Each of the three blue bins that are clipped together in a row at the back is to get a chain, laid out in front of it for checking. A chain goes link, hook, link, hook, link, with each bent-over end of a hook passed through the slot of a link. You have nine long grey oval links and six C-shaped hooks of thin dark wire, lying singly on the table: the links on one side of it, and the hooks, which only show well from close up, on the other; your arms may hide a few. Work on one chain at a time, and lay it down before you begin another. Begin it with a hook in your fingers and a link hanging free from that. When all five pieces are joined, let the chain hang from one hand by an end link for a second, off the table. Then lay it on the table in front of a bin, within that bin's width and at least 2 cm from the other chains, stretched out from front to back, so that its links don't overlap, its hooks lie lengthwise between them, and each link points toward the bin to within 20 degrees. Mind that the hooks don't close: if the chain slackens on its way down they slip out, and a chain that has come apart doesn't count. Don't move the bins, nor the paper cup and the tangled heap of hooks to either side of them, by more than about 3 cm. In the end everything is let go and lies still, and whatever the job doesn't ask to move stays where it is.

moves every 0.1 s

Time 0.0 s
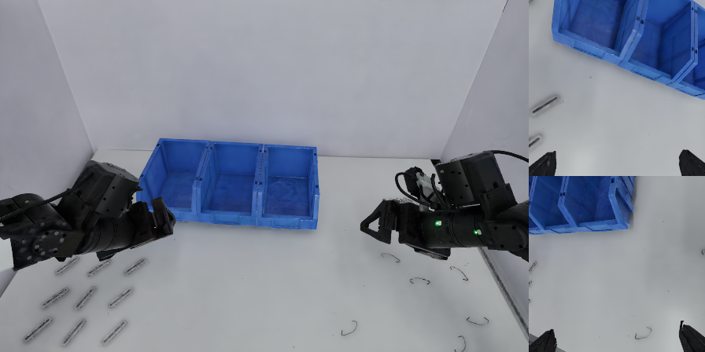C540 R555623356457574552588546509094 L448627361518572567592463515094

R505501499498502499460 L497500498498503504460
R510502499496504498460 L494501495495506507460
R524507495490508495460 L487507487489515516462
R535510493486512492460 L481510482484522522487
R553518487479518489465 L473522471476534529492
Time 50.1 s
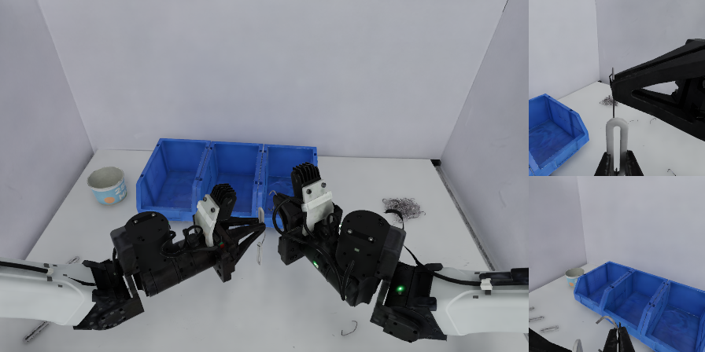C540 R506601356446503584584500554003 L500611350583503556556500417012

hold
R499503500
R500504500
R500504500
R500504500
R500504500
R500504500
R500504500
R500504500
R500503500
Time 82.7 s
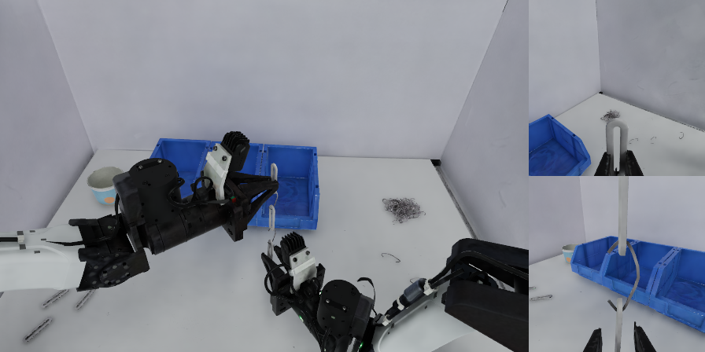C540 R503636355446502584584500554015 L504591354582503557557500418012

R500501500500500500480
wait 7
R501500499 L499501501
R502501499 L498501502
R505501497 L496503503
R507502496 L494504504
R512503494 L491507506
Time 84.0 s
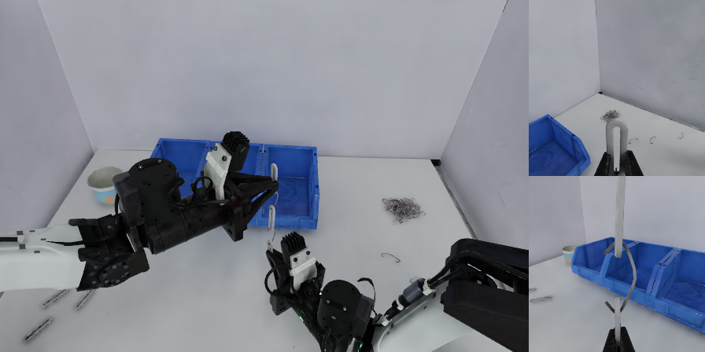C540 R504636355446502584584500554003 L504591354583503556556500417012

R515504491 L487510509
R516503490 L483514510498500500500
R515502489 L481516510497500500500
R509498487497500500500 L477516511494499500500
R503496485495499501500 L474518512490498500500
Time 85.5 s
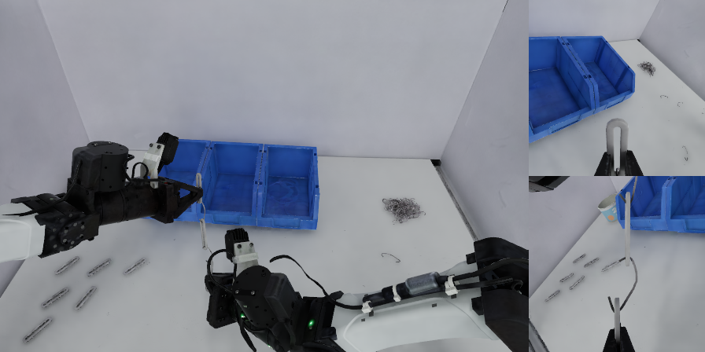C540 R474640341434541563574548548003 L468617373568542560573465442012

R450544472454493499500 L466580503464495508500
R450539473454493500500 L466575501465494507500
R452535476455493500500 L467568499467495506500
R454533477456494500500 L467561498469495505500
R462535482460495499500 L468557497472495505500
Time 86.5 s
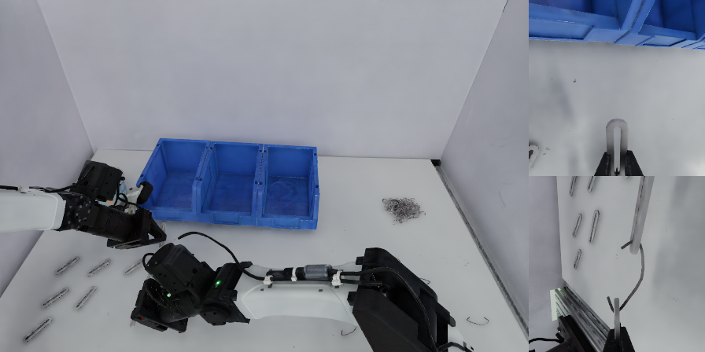C540 R439661334424564510565576506003 L444655377553578534585450482012

R494528489485498498500 L489540494489501501500
R495525490488498498500 L492537493491501500500
R498523491491499498500 L494533494494502500500
R499519492493499499500 L496530494496502499500
R500515492494499499500 L498527494497502499500
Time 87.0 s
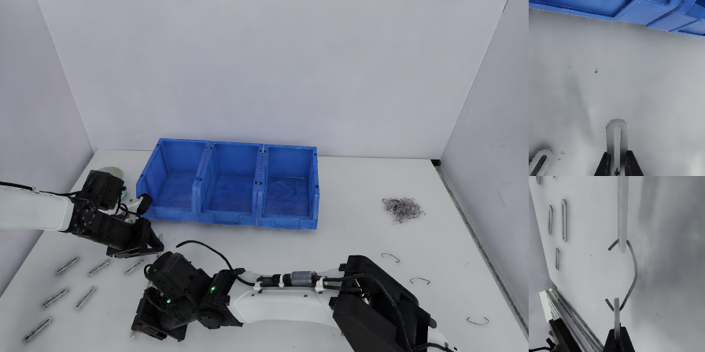C540 R438670334425566504566575499003 L442664377552580529585450486012

R499511492495499500500 L498526493497502499500
R498510491496499500500 L498524492497502499500
R498509491497499500500 L498523491497502500500
R499507491497499500500 L498521491497501500500
R499506491497499500500 L497520491497501500500
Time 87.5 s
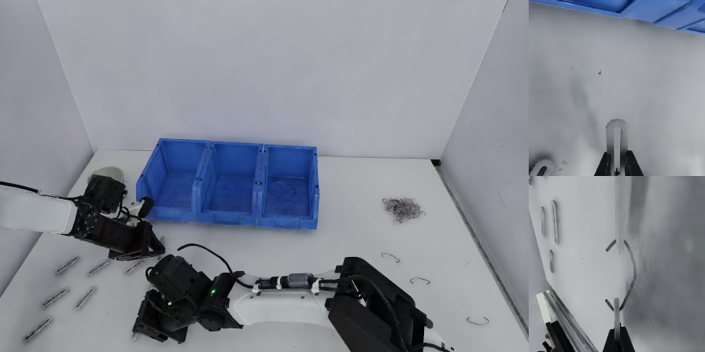C540 R438673334425566504566575499003 L442666377552580530585450485012

R499504491497499500500 L497519491497501500500
R500505490497499499500 L497518490496501500500
R501506490496499499500 L497518490496501500500
R501506490496499499500 L497518490496501500500
R501506491497498498500 L497518490496501500500
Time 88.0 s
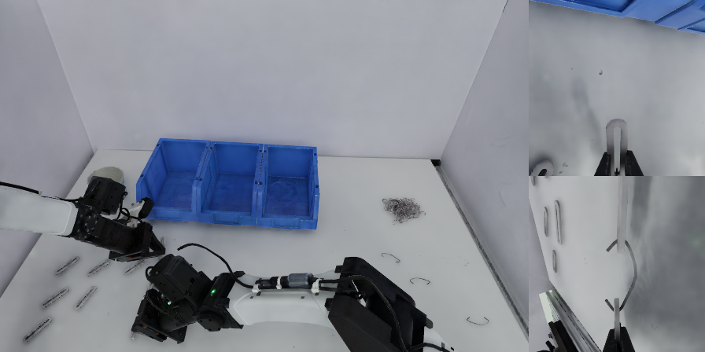C540 R437672334424565503565576498003 L442668377552580530585450485012

R502507492498499498500 L497516491496501500500
R502507496 L498510492497501500500
R503505498 L500504495
R503505499 L501501496
R503505499 L501500497
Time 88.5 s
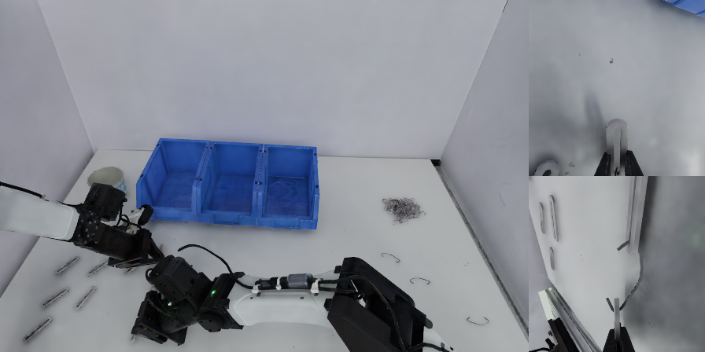C540 R438673333424565501565576497003 L441671376553580528585449486012

R502504499 L501500498
R501502499
hold
hold
hold
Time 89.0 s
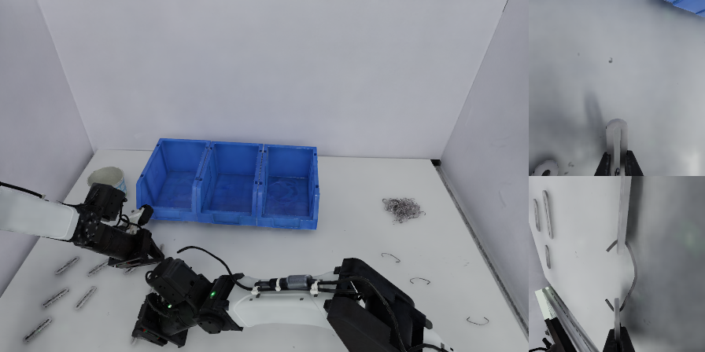C540 R438674332425566501566575497003 L441671376553580528585449486012

hold
R500499502
R500499502
R500499502
R500499502
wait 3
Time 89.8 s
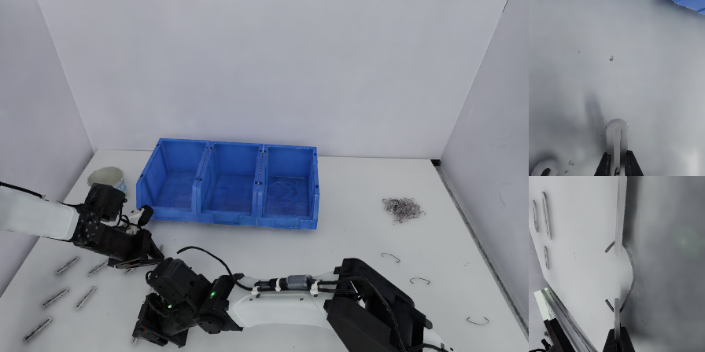C540 R438674332425566501566575497003 L441671375553581527585449486012

hold
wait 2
R500498501500499501507
R500498501500499501507
R499498496500499501506
R499497491
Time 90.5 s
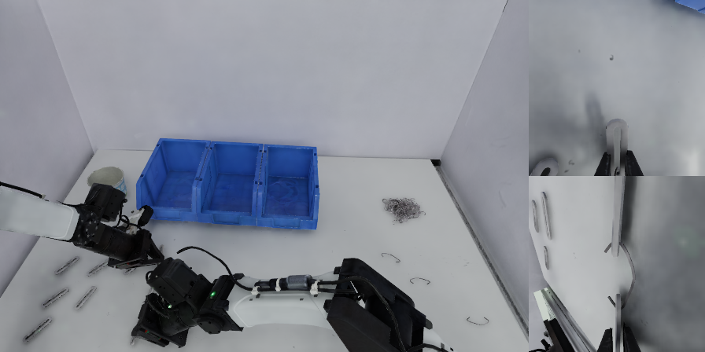C540 R438674332425566501566575497010 L441671375553581527585449486012

R499497485
R499497479
R501495474
R503493471
R508481476498501497500
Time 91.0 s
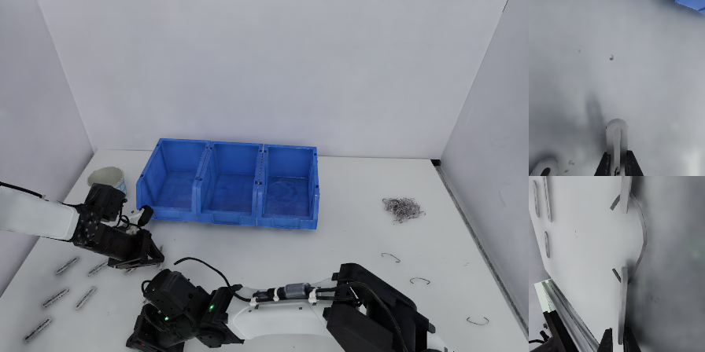C540 R437674326424565500565576499010 L441671375553581527585449486012

R512469482498501498500
R515457490 L500499501500500500509
R516445497 L500499501500500500509
R513446507502502501505 L499497500500500500507
R512453515505501501505 L497494499
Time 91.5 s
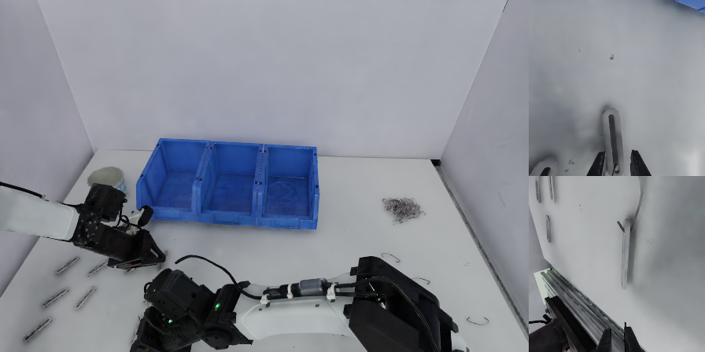C540 R442666322427568499568573498013 L441671375553581526585449487021

R521466531509500497500 L495486497
R532477545513498493500 L493478495
R550479567518496488500 L491465491
R562473583522495485500 L489457488
R573470587524492482500 L490461486
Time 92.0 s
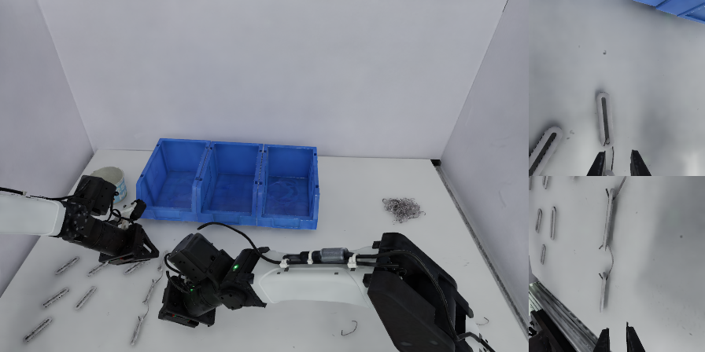C540 R456664340435576507576564509014 L439662372552581528585449487021

R579469584525489480500 L492469486
R584472575524485478500 L489480487498503504522
R587473568522482477500 L485486489497504507522
R590473561520480477500 L470486486496507517514
R593473556517479477500 L456484484496510525500
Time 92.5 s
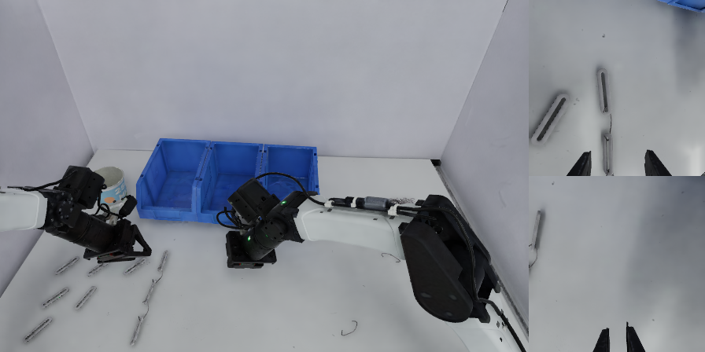C540 R484664367454587517587540530014 L436656368550584523587452487042

R595473548514478477500 L438493474493515535500
R597474541512477477500 L426504464488520542500
R598476532509475477500 L427522458485521541500
R599477526506475478500 L433533458484522538500
R601480516503474479500 L450536468487518529500
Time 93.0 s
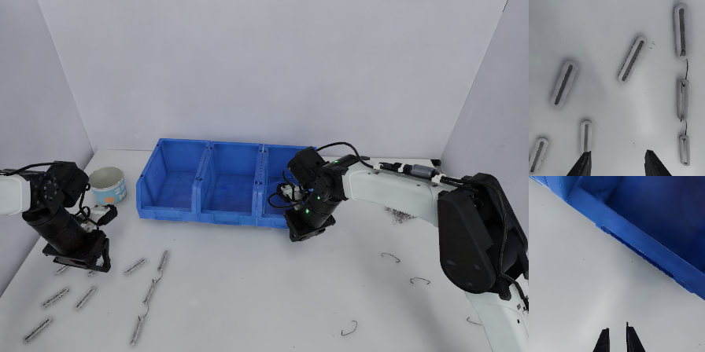C540 R520662385475595518585512552014 L415657359517598510595486474042

R602484508500473479500 L463539474488514521500
R601489498496472480500 L476531481491509514500
R600493491494472481500 L484521491495506508500
R593498484491472484500 L489512498498503505500
R588500480490473486500 L491508500499502504500
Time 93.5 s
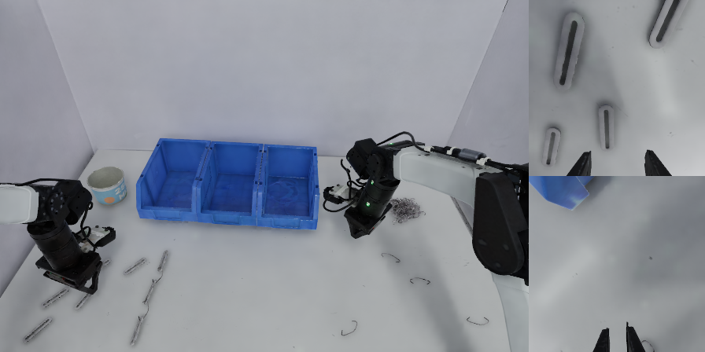C540 R560663389494599508567498574014 L408666352502600499593498464042

R572502480491476489500 L492508498498501504500
R558503481492479492500 L493507497498501503500
R538503483494484495500 L494507497498501503500
R525502487496488497500 L494507497498501503500
R514499491498492498500 L494506497498501502500
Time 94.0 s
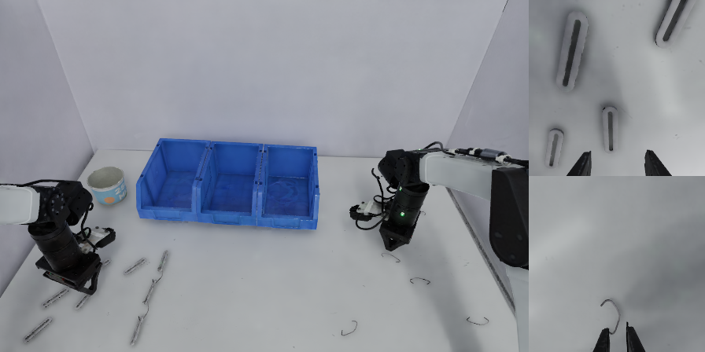C540 R578669385502600499551500586014 L407667352500600499593499463042

R508498494500495499500 L496504497
R506494497 L497502499
R505493498
R505490499
R505490499
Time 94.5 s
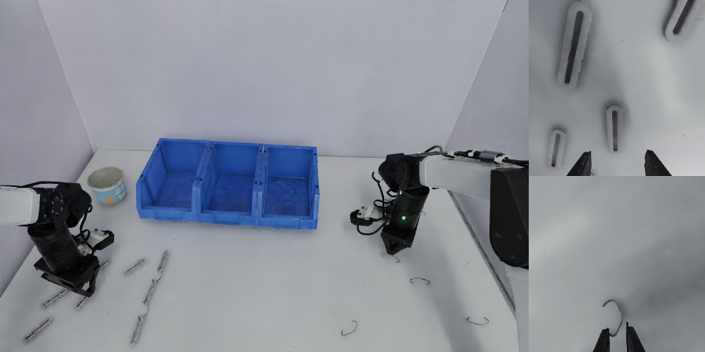C540 R578671384503600498548500588014 L406668352499600498593500462042

R505490498
R505490498
R505490498
R503491499
R502494499
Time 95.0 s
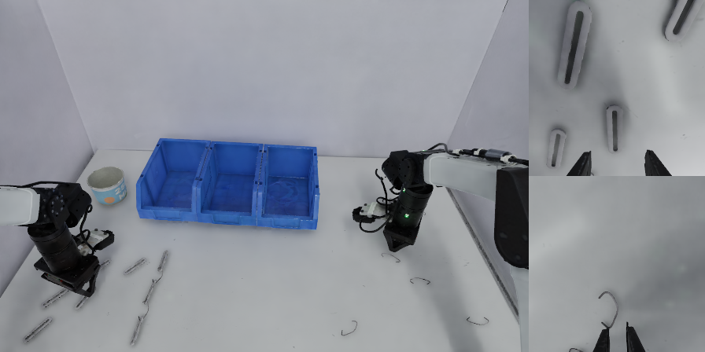C540 R580668385502600501548498588014 L406668352499600498593500462042

R500498498
R500502497
R500502497
R500502497
R500502497
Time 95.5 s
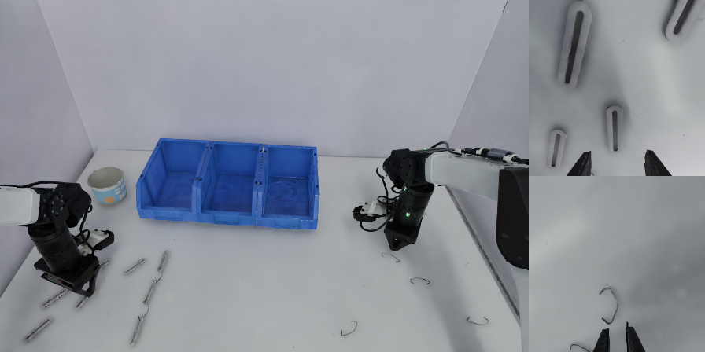C540 R580668385502600501548499588014 L406668352499600498593500462042

R500502498
R500502499
R500502499
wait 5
R499503501 L500503500
R499505501 L500506500
R498511501 L499514500
R498517502 L499519501
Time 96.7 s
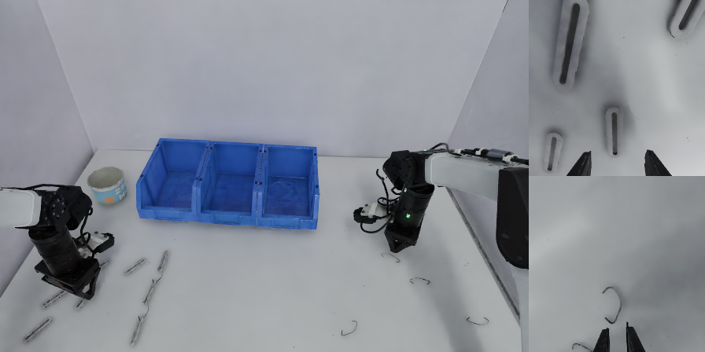C540 R580668384502600499548500588014 L406669351499600497593499463042

R497520503 L499519502
R496522505 L500515504
R496520505 L501509506
R496518504 L501505507
R497514504 L501502505
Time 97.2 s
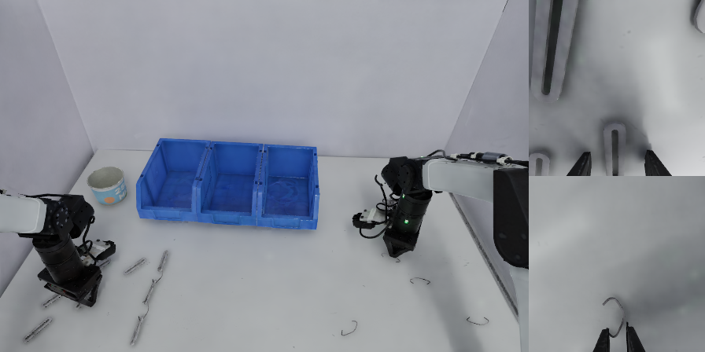C540 R580672383502600499548500588014 L405675350499600496593499463042

R497511504 L501502505
R497510504 L501502505
R497510503 L501502505
R497510502 L501502505
R497509502 L501502505
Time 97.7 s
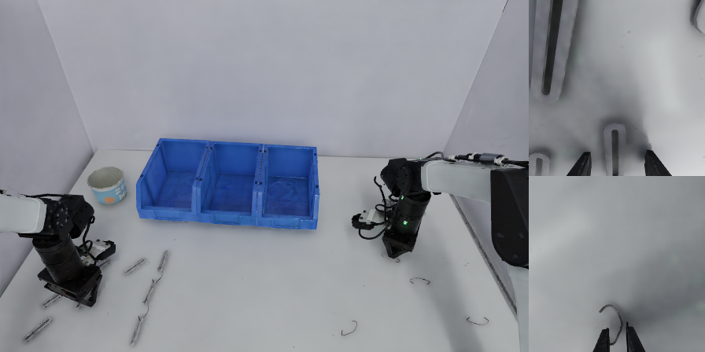C540 R580674384502600499548500588014 L405675350499600496593499463042

R497505502 L501502505
R498501502 L501502505
L501502505
L501502505
L501502505
L501502505
R499499501 L501502505
R499500501 L501502505
R499501501 L501502505
R499503501 L501502505
R499505501 L501502505
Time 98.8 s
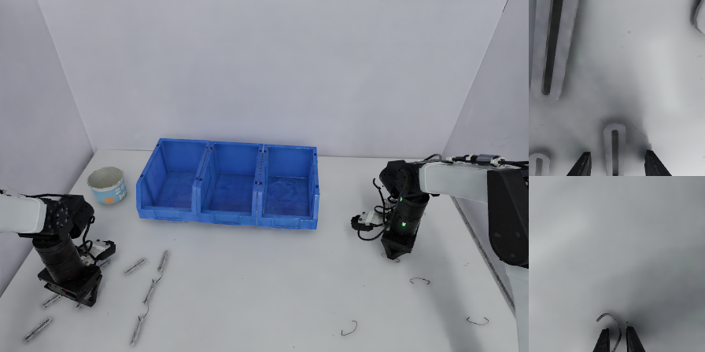C540 R580675384502600499549500587014 L405675351499600496593499463042

R499504501 L501502505
R499504501 L501502505
R499504501 L501502505
R499503501 L501502505
R499503501500499500492 L501502505
R499503501500499500492 L501502505
R499503501500499500495 L501502505
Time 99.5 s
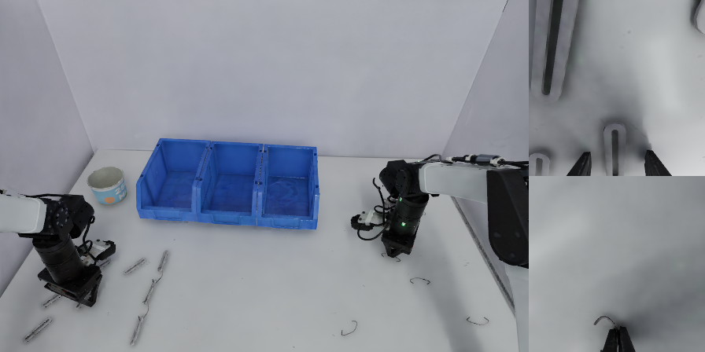C540 R580675385503600500549499587004 L405675351499600496593499463042

R499503499 L501502505
R499503499 L501502505
R499503499 L501502505
R499503499 L501502505
R499503499 L501502505
R500503499 L501502505
R500503499 L501502505
R500503499 L501502505
R500503499 L501502505
R500503499 L501502505
R500503499 L501502505
R500500499 L501502505502500500467
R500498499 L501502505502500500467
R495490501502500500500 L501502504502500500479
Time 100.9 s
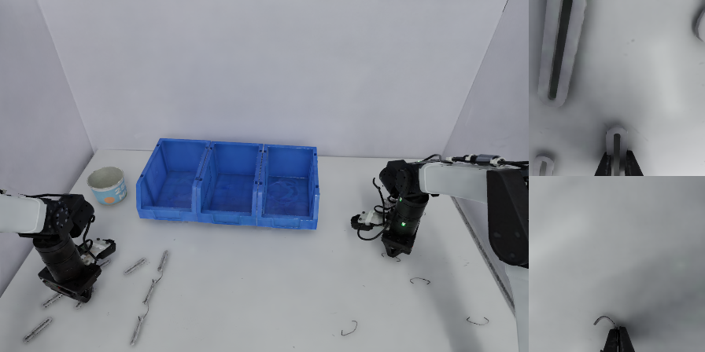C540 R580675385503600500549499587003 L405675352499600497593500463012

R490483502504499500500 L501502501
R477472505511499500500 L501502501
R466461508518499500500 L501502501
R450449511528501502500 L501499501
R440438515537502504500 L501497501
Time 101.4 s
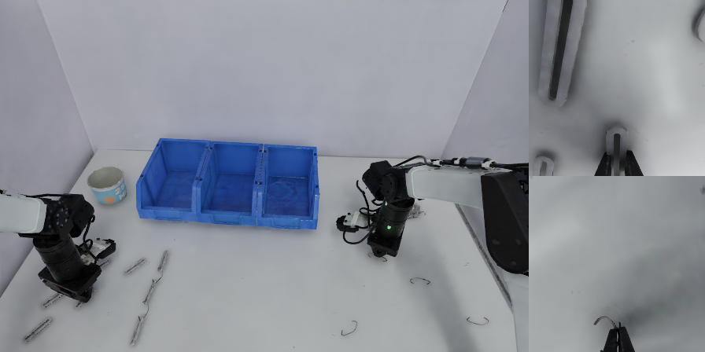C540 R568672383503599510544490589003 L405675352499600497593500463012

R432432515544504509500 L505490504503501499500
R428432514547506514500 L509484507505502499500
R430434507547508520500 L520474516511504498500
R431433503547510525500 L530465524517506497500
R435430494545511532500 L548457535526509494500
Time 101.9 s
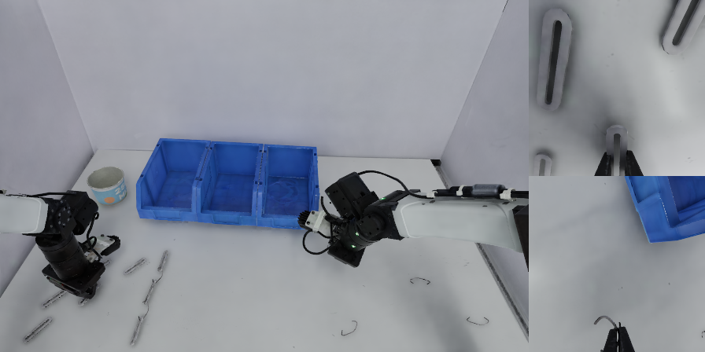C540 R541659377490586550545459579003 L409672354500600503591502459012

R437424488544511538500 L559454543532511491500
R445420478541511544500 L570454545537511488500
R451416471538510549500 L576456542538512485500
R462414463534510555500 L580457532538512481500
R471412456530509559500 L582454527538512478500
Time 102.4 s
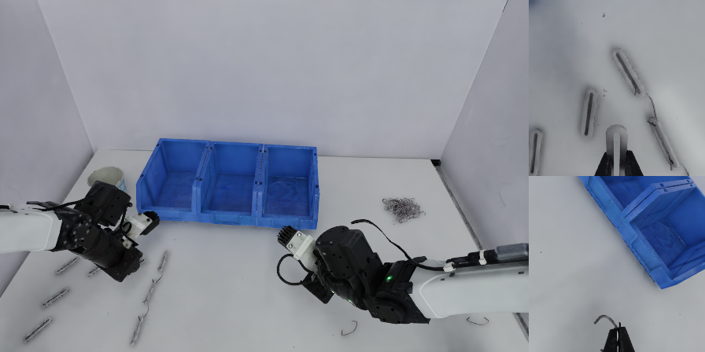C540 R521647359463554575564456563003 L434662364516591538583509444012

R481413457525508561500 L584449519538512474500
R487414459520507561500 L587444513539512471500
R489420473515506555500 L585440502538513467500
R490427483512506549500 L583436493536513464500
R486438501509506539500 L576431482534513460500
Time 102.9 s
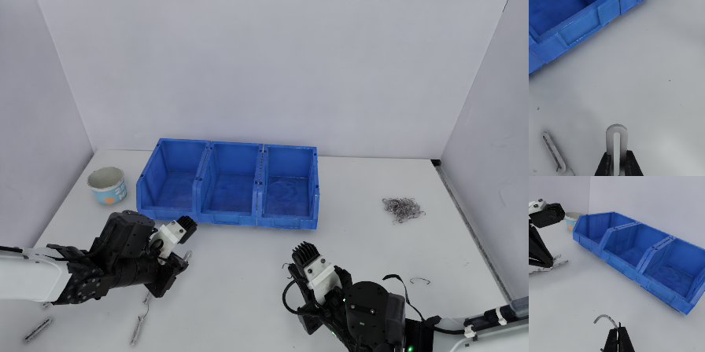C540 R513632344445518581580484558003 L462655360547567558572509431012

R482454513506505529500 L573426474533514457500
R479467520504504519500 L565424467531514456500
R476465523504504516500 L559423464528514456500
R480463520504503515500 L551429472523511460500
R487467518504503513500 L545436478519509464500
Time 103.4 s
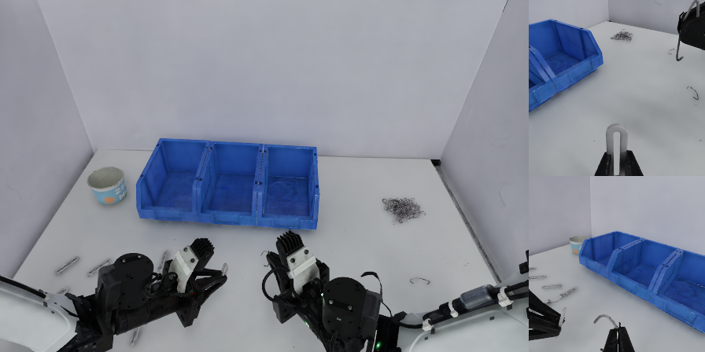C540 R503629348444510582582493557003 L484644346577529557559504419012

R495472514503503511500 L537442492515505470500
R498473512503502510500 L532449500512503476500
R500472510503502510500 L526454507509500481500
R501471509503502510500 L525455510508500484500
R501473508503502510500 L519461508506499486500
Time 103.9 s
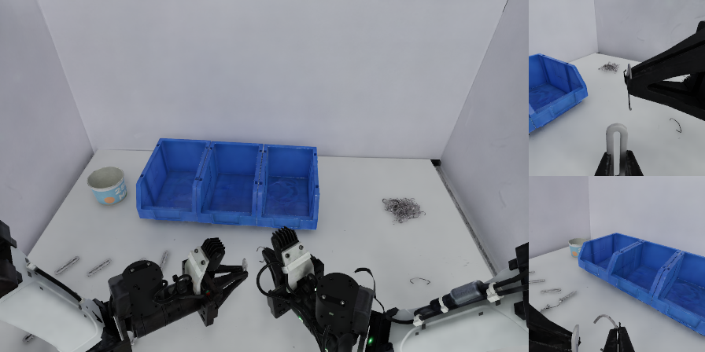C540 R502629349445510583583493556003 L492638345583513555555502417012

R502473508503502510500 L514468506505499489500
R502474508503502510500 L510472504504499490500
R502473507503502510500 L509473503504499491500
R502474506503502509500 L509472502504499491500
R501480504503501507500 L509472502504499491500
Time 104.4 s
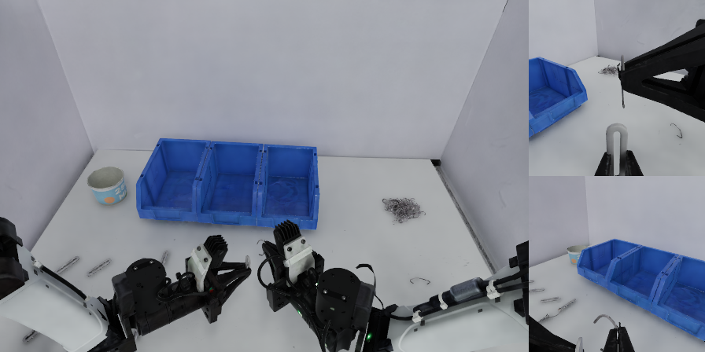C540 R501625351446506584584497555003 L494637346583511555555501417012

R502485501502500505500 L508472502504499491500
R502489500501500503500 L507475502504499492500
R502493500 L503482502503499494500
R501495499 L500490501501500497500
L500495500
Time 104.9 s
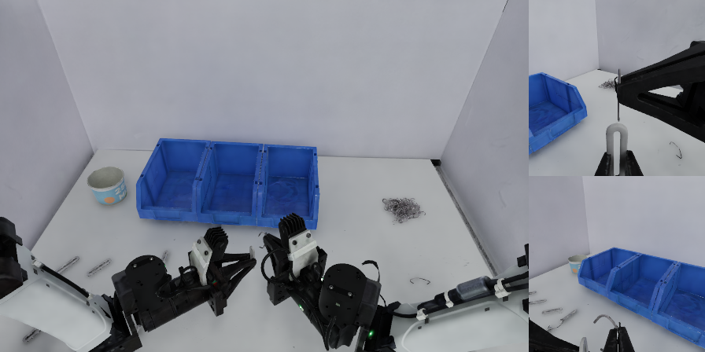C540 R502621351446502584584500554003 L496631347583503556556500417012

R500503499 L500498500
R500504500 L500498500
R500504500
R500504500
R500504500
R500504500
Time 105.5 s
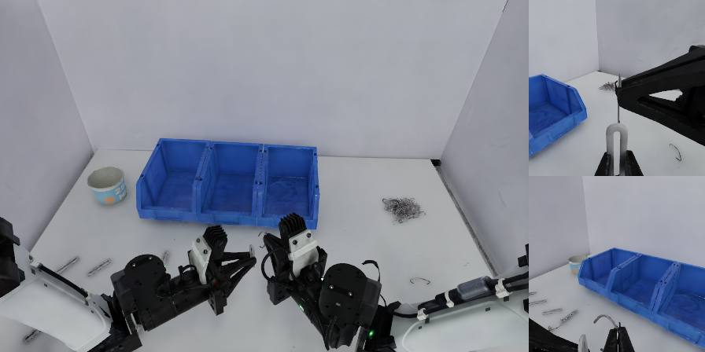C540 R502621351446502584584500554003 L496630347583502556556500417012

R500503500
R500504500 L500504500
R500503500 L500503500
R500502500 L500503499
hold
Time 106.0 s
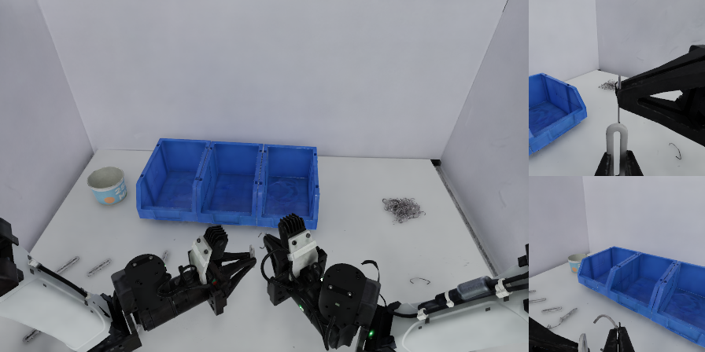C540 R502622351446503584584500554003 L496630347583503556556500417012

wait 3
L500500500
R499501500 L501500501
R499501501 L503500502
R498501501 L505499503
R498501501 L506499503
R498501501 L506501503
R498501501 L504504501
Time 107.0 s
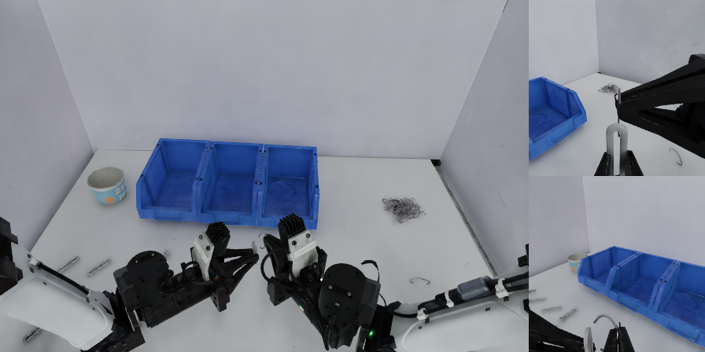C540 R502622351446503584584499554003 L497628348583502556556500417012

R498501501 L503506501
R498501501 L502508500
L502507501
R499501501 L502507500
R499502500 L502507501
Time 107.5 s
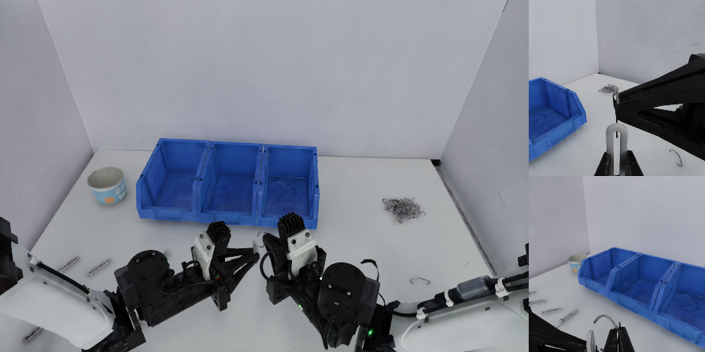C540 R502621352446502584584500554003 L498628348583502556556500417012

R500503500 L502507500
R500502500 L501506500
L500503500
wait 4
L501499500
L502499501
L503499502
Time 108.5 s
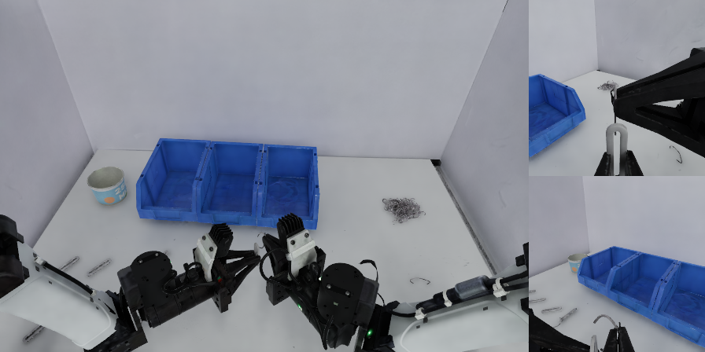C540 R502622352446503584584500554003 L498630348583503556556500417012

L503499503
L503500503
L503501502
L503501501
L502502501
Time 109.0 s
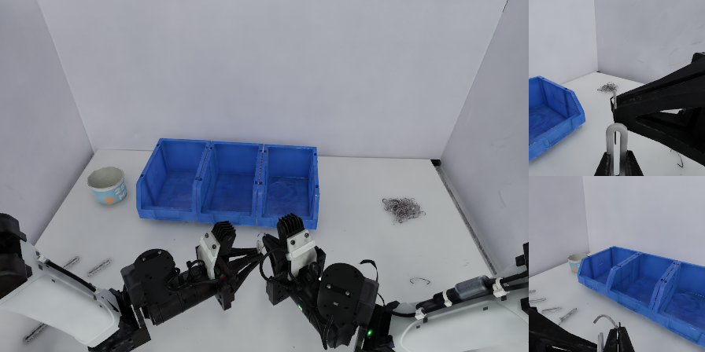C540 R502622352446503584584500554003 L499629349583503556556500417012

hold
hold
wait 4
L500502501
L501502501
L502503502
